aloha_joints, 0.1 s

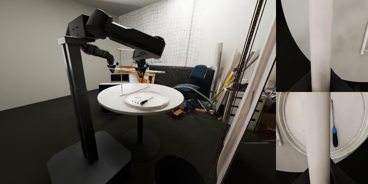R joints -60 46 86 -116 -83 -71 64, 367 -223 236, 7 -1 -100, -4 -100 1, 18. L joints 67 -51 -94 113 95 61 -54, 382 250 236, 10 -1 -99, -1 -100 1, 16. Camera -384 -854 409, 71 63 -31, 67 -75 0
[1.169, -0.898, -1.638, 1.978, 1.662, 1.073, -0.935, 0.16, -1.039, 0.802, 1.501, -2.021, -1.451, -1.243, 1.125, 0.18]

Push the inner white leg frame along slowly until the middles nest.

[1.084, -0.887, -1.652, 1.914, 1.674, 1.040, -0.901, 0.17, -1.064, 0.802, 1.559, -2.034, -1.438, -1.275, 1.154, 0.17]
